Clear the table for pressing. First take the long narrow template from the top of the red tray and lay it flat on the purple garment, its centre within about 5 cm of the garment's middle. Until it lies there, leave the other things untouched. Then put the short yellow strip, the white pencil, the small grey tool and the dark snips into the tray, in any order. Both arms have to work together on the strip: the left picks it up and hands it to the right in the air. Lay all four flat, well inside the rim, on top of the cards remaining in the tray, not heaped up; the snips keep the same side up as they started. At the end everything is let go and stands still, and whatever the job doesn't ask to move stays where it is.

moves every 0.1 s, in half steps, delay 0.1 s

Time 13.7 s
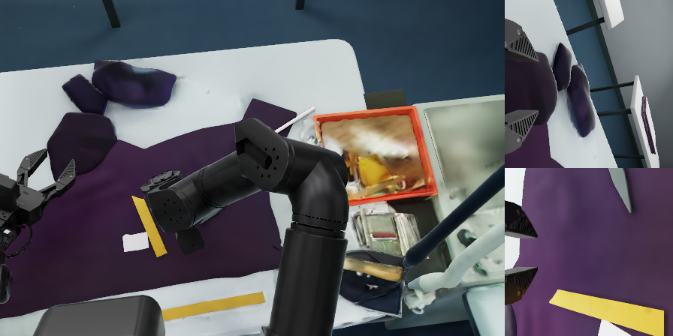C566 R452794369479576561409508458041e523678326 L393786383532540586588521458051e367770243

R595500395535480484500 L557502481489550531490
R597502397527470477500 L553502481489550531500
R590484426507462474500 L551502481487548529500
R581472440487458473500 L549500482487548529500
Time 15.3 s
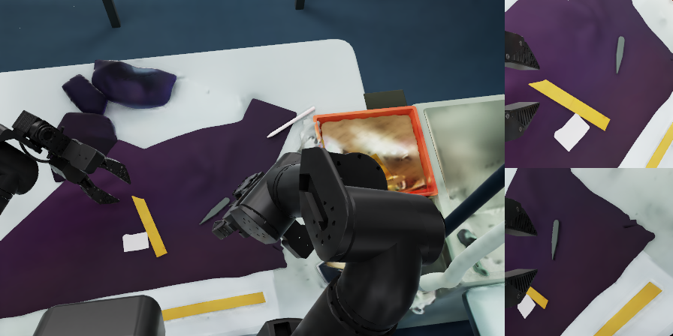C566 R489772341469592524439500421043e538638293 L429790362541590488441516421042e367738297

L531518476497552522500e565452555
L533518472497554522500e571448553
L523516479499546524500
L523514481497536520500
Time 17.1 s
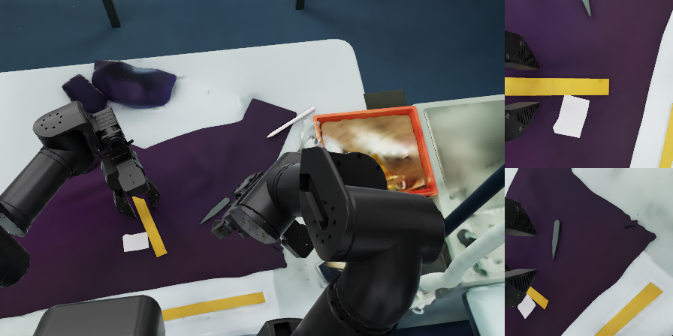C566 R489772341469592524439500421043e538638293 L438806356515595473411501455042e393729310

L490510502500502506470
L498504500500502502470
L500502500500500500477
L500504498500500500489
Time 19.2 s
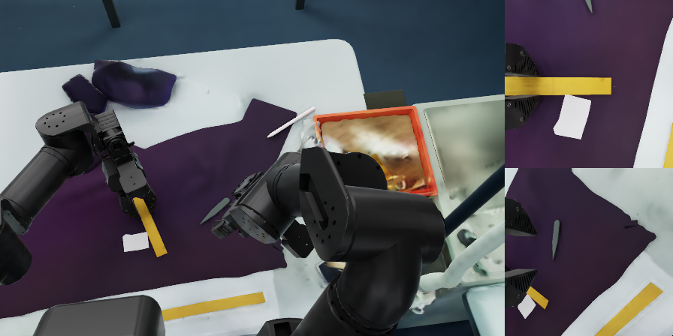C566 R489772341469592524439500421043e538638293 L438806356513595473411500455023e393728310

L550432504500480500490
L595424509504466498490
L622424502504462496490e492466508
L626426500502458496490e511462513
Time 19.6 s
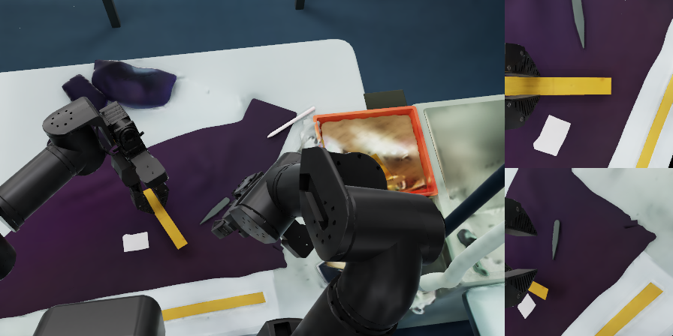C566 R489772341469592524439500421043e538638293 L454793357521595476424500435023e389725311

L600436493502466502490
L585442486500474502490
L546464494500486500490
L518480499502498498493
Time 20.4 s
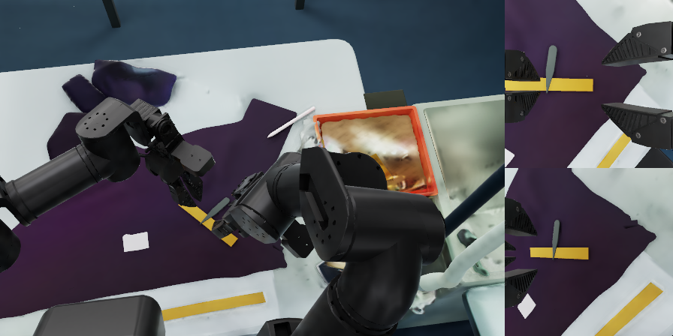C566 R489772341469592524439500421043e538638293 L470783355523595481439499421011e392720313

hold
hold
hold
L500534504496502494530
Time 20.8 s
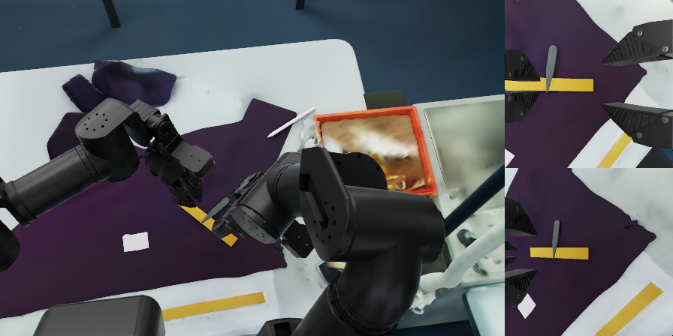C566 R489772341469592524439500421043e538638293 L470784356524595481438500421015e393722312

L498572508491502488530
L494590504492500492522
L496584500494500496508
L500564496
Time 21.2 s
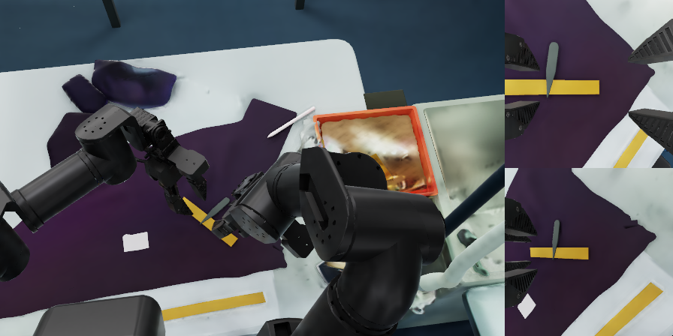C566 R489772341469592524439500421043e538638293 L470798357529593477437501422040e395727311

L498550498
L498532498
L498524496
L500514498500500500470
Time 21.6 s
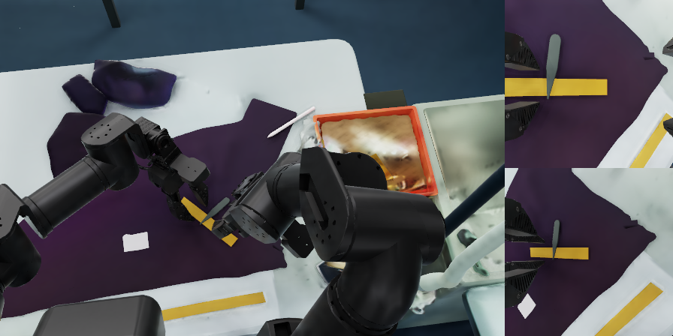C566 R489772341469592524439500421043e538638293 L470806357530593477438500422037e398730310

L500506498500502500470
L500502498500502502478
L500502498500500502489
L500502498500500502489
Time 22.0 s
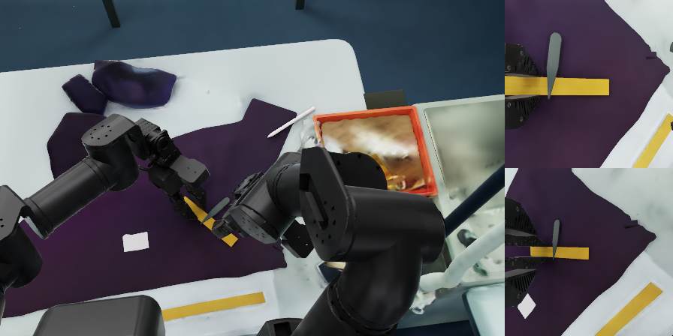C566 R489772341469592524439500421043e538638293 L470806357530593477438500422023e399730310

L498502498500500502489
hold
hold
hold
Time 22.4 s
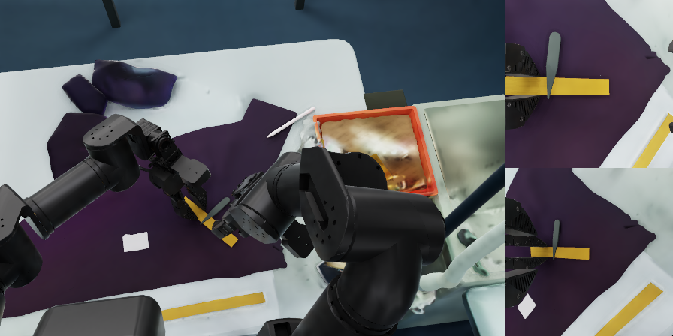C566 R489772341469592524439500421043e538638293 L470806357529593477438500422023e398730310

hold
L498498498
L496492496
L489490487
L485490479
L483490471
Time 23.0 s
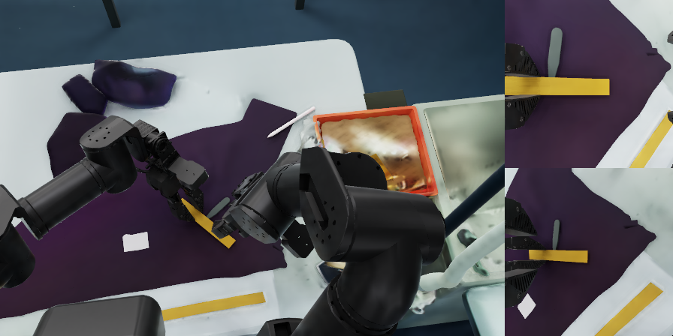C566 R489772341469592524439500421043e538638293 L466805354528593477438499421023e392730309

L482490467
L487472471
L491456476
L506430498
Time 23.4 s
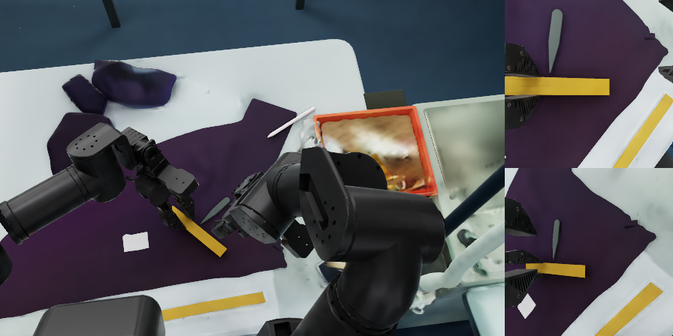C566 R489772341469592524439500421043e538638293 L463799348528593476438498422023e385728309

L519412517
L532414531502498496490
L538424536
L530448533
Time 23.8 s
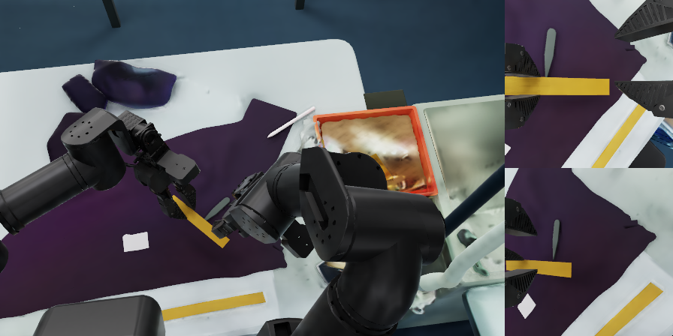C566 R489772341469592524439500421043e538638293 L467786353528593476438499421023e387724311

L523464527
L511482513e514478507
L508488506e502484504
L500498504
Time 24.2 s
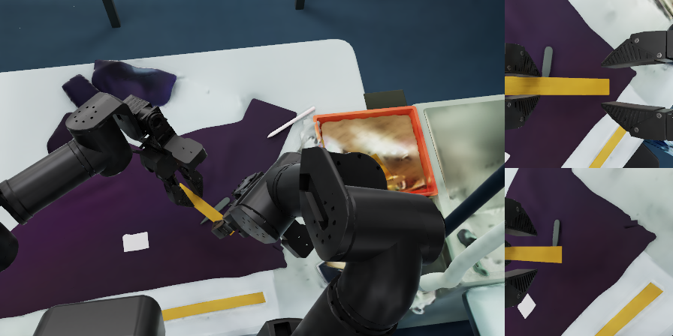C566 R489772341469592524439500421043e538639294 L470781356529593477439500421023e391720313

hold
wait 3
R479524515500502500500
R455548530
R465556518
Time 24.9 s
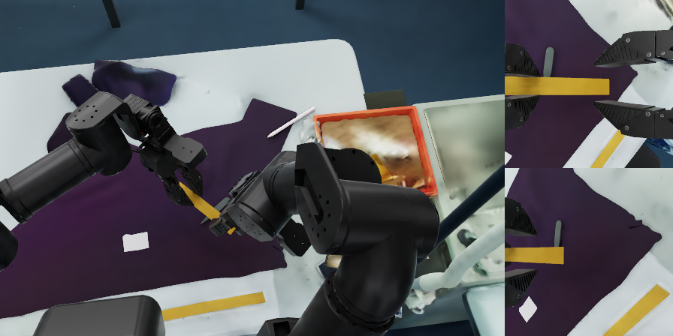C566 R485776345469592525438501422043e536641297 L470781356529593477439500421023e391719313

R486552503
R498530496498502500469
R500510496498502500469e512512507
R498500500500500500476e514506501
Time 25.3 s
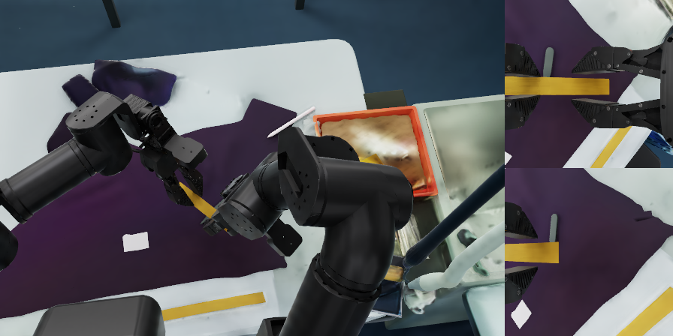C566 R483783345470592524438500422024e533646305 L470781356529593477439500421023e391719313

R498498500500500500489
R498498500500500500489
R498500500500500500489
L500500500500500500521
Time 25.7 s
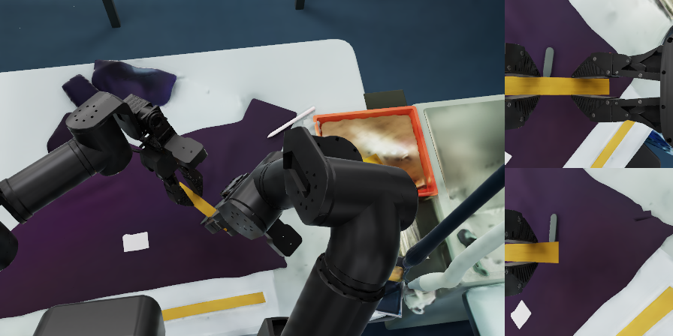C566 R483783345470592524438500422024e535646305 L470781356529593477439500421023e391719313

L500500500500500500521
L478474503500500500517
L456450506500500500507
R542480506494508502490 L418440504
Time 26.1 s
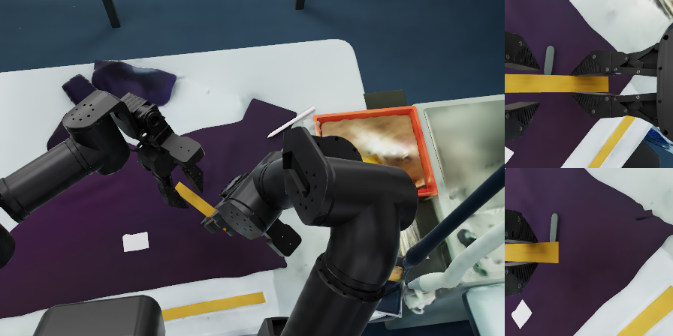C566 R483782345469592524438500422024e536646303 L466777356529593477438500421042e386717312

R583462514488516503490 L394444493e403462483
R612448529480528503490 L377458486e392466471
R620444530470534505490 L373470482
R620448538468540504490 L373480474
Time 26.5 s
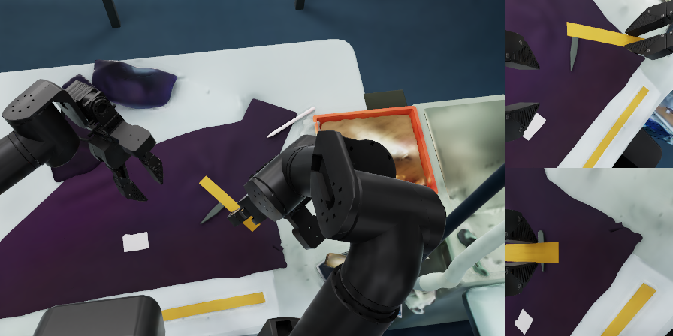C566 R502774347469594512426484434024e540643299 L442767354530593477439500421043e368712307

R616456538468542502490 L375482474
R610470537470544499490 L377484474
R608480537470548497490 L377486474
R606490537474550493490 L375488474e431480441
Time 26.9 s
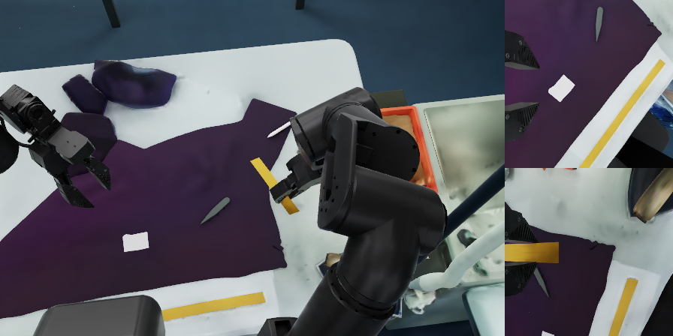C566 R526765354469595498409470472024e539648303 L413764348530593477438500421043e349709294

R606498541476550491490 L374490472e439478441
R604506539479550489490 L377496474
R604516543483550485490 L383498474
R606526545489552483490 L433500485
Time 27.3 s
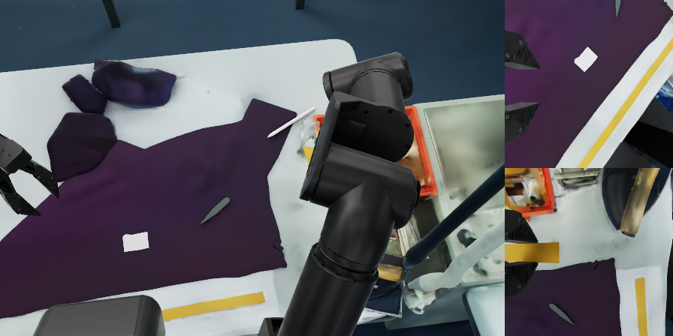C566 R543765362473596495404474506024e537658313 L391762344529593477438500422043e340707286

R611536551493552478490 L480502495
R617546550499548474490
R621558552505542470490 Le498478500
R622564548513530469490 Le498474500
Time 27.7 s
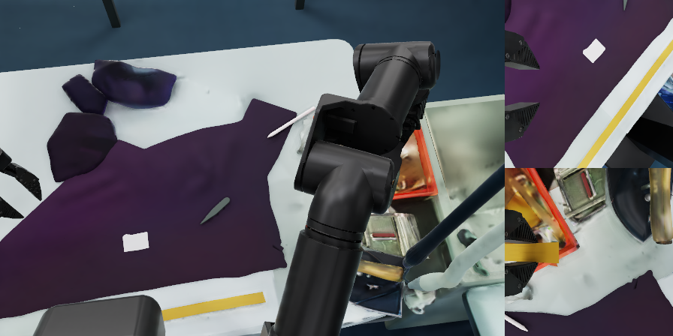C566 R563774375488599503409488540024e538674322 L389762343531592477439501421043e338707283

R622570546521518469490 L492504498
R608568537525500475490
R596566529527484479490
R575558518525468485490
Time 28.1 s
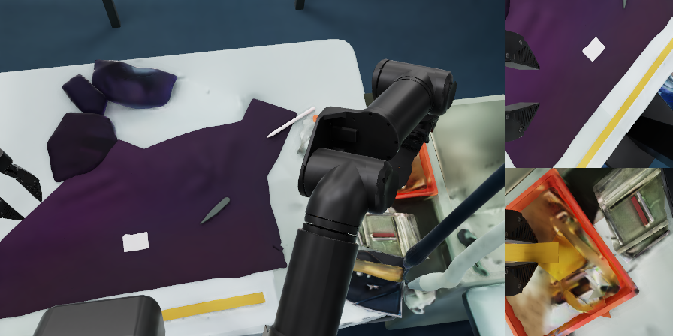C566 R586787387507597524408497539024e540681323 L388762343529593477438500421043e338704284

R562552507521458489490 Le500476500
R550546498514456493490 Le500474500
R544542492508456496490
R532536492506468496490
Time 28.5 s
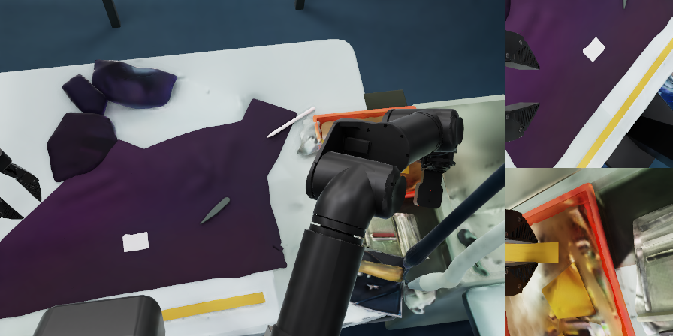C566 R595796390501592538400499505024e543684323 L388763343529593477439500421043e338702284

R523536489502480498490e514538501
R510530492500490500490e504532504
R512528491
R508514496498502498517 Le502478502
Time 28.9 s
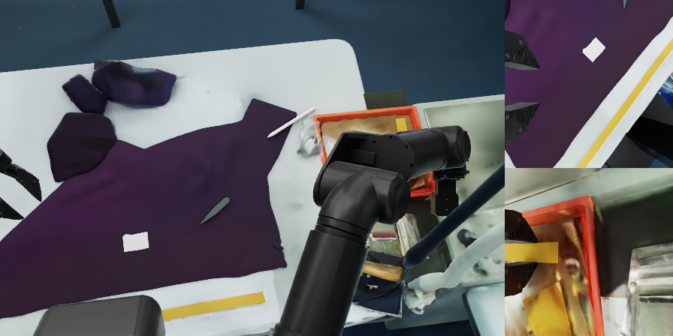C566 R598802389499592539400500496025e546690323 L389763343530593477439500421043e338701284

R504506498500502500517 Le502476502
R502500500500500500513 L496500500
R502500496500500500506
R504500496
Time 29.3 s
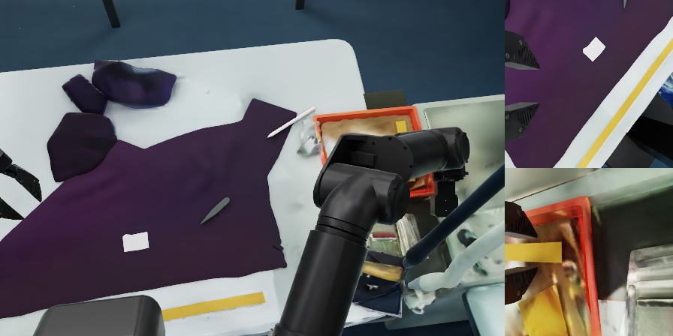C566 R598802389499592539400500496039e546691323 L388763343529593477439500421043e339699284

R504500496
R504500498
hold
hold
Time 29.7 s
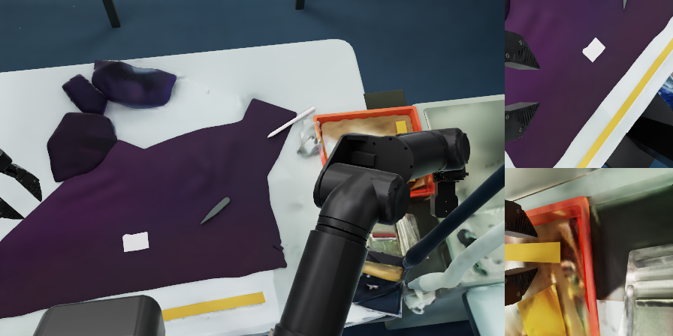C566 R598802388499592539400500497039e546691323 L388763343529593477439500421043e339699284

hold
hold
R502478500
R500456500
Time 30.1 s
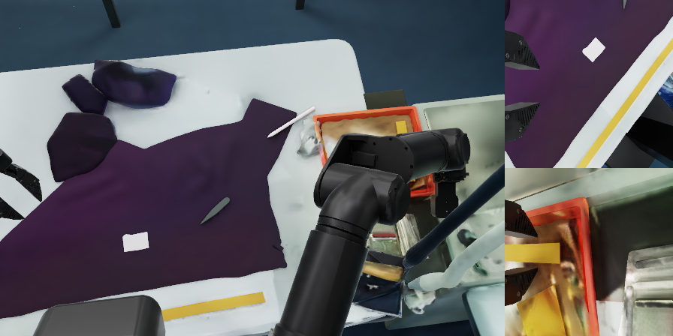C566 R598801388499592539400500497039e546690323 L388763343529593477439500421043e339699284

R517446469484492495515
R533450434468486492515
R552460415465486488512
R555472405465486486505
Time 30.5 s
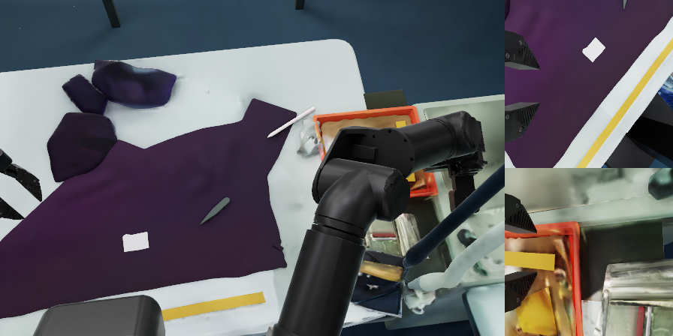C566 R606791373502598518401504487053e544686323 L388763343529593477439500421043e339699284

R557476397463488488500
R555474395463488490500
R557472397461488488500
R553470397459486488500
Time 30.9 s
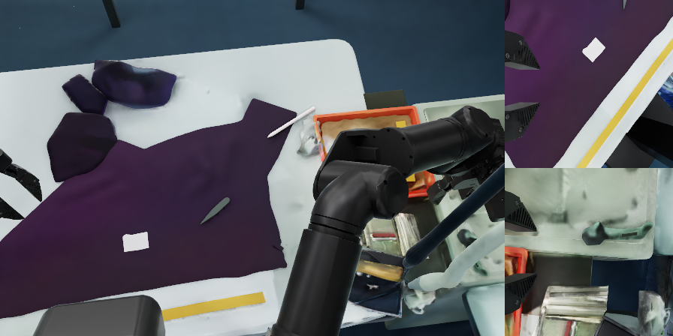C566 R616786354508600495403507477054e544687323 L388763343529593477439500421043e339699284

R544476416465488490500
R535480432474490491500
R518490463486494495500
R504498490
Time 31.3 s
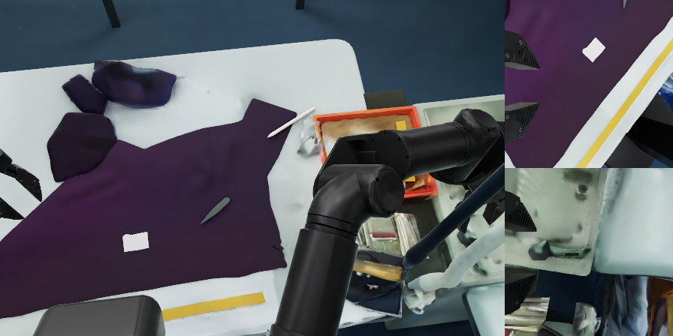C566 R624781340515596477405508469054e544689324 L388763343529593477439500421043e339699284

hold
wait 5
R506542494500496500500
R513584485500492500500
R509590478
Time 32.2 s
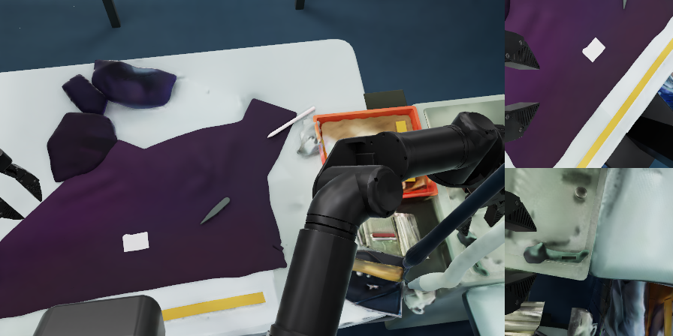C566 R625789339517596477406508466054e544692324 L388763343529593477439500421043e339699284

R507570480
R506546490
R504532492
R502516496500500502460
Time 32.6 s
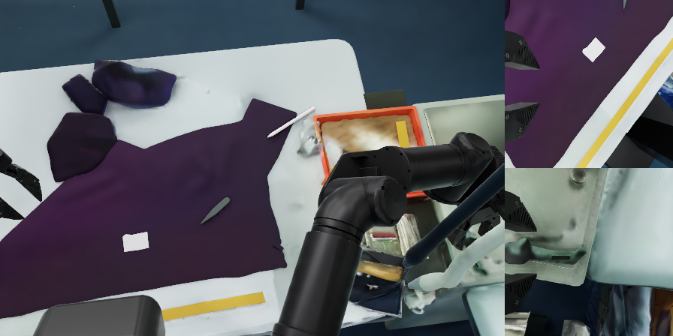C566 R626800337517596477407508465054e547699323 L388763343529593477439500421043e339699284

R500506498500502502460
R500502500500502500463
R500502500500500500472
R500502500500500500472
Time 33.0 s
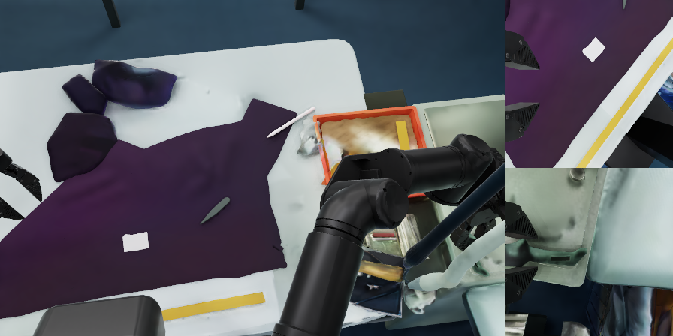C566 R627800336516596476406507466037e548699323 L388763343529593477439500421043e339699284

R500502500500500500472
R496482502
R492464504
R492438510
R493424512
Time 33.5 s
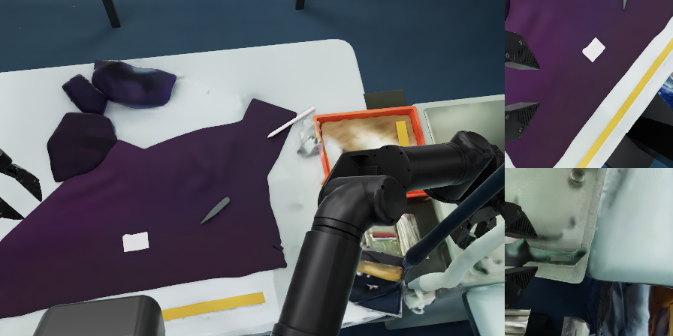C566 R625794337515596476406507466037e546696323 L388763343529593477439500421043e339699284

R496450508
R500482504
R502496498
R502496498
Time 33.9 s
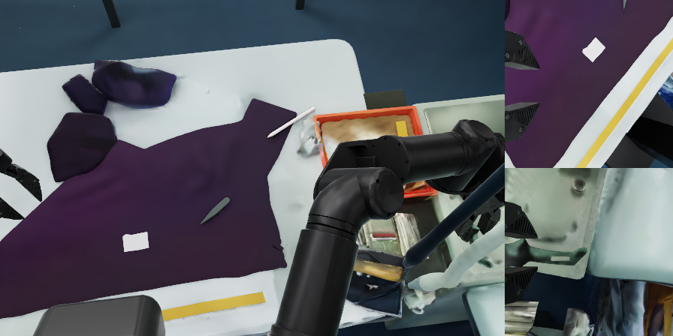C566 R624788338516596477406507466037e544692324 L388763343529593477439500421043e339699284

R502496498
R502496498
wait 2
R461480512504488498490
R421462522508478496490
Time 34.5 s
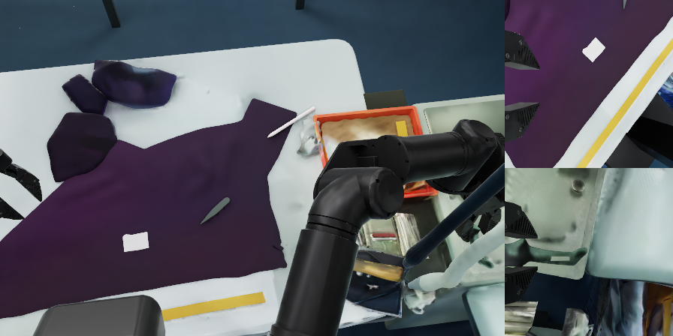C566 R623787338518596477408509463037e538687324 L388763343529593477439500421043e339699284

R384448538512470493490
R376444536513466489490
R368454546512460491490e384398470
R371464556508456492490e447384444
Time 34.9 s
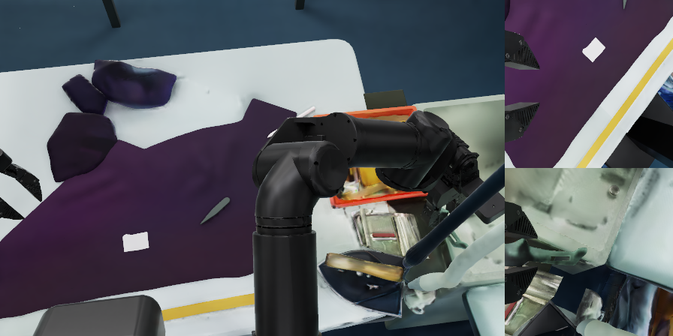C566 R600777346530595491421519441037e519670323 L388763343529593477439500421043e339699284

R380494582500456498490
R383518610496458504490
R417548612488464505490e507546526
R439568613484470509490e528582543
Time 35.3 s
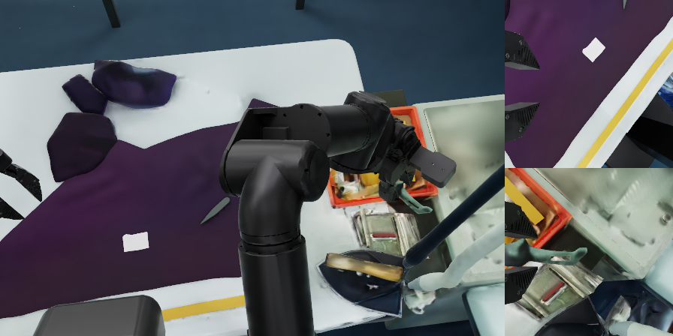C566 R578780368532595496444516419037e514668322 L388763343529593477439500421043e339699284

R459584604487480511490
R469592594490486508490
R483582559494492504490
R491568530496496502490
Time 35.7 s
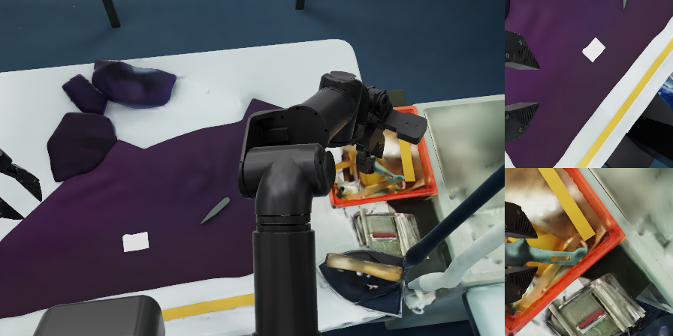C566 R572794384528596494451508413037e518683328 L388763343529593477439500421043e339699284

R496548510e528542505
R498536502e526522501
R492520500502500504516
R494508500500500502516
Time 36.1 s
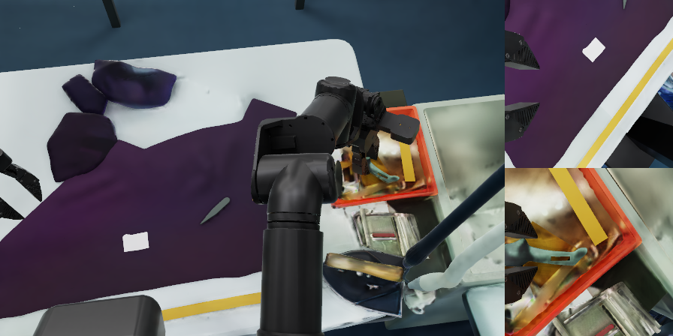C566 R573800386528596493452508413038e522691329 L388763343529593477439500421043e339699284

R496504496498500502513
R498504498500500500506
R500504498
R498502498
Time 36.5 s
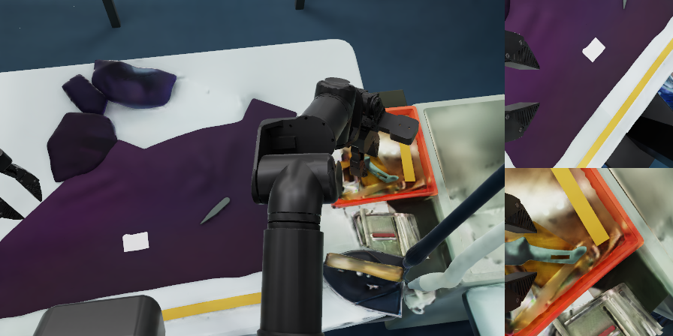C566 R572801385528596493452508413051e522690329 L388763343529593477439500421043e339699284

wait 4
R498474500502504502500
R496450498504508502500
R470446495512526503483
R445460487518544505483
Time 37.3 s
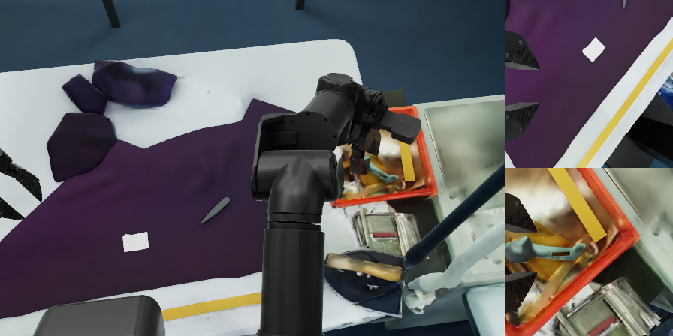C566 R570794384526597494443510419047e522684328 L388763343529593477439500421043e339699284

R421476482520550507487e497440484
R415486480522550507495e509444482
R401494479523552511500
R405496475520552509500
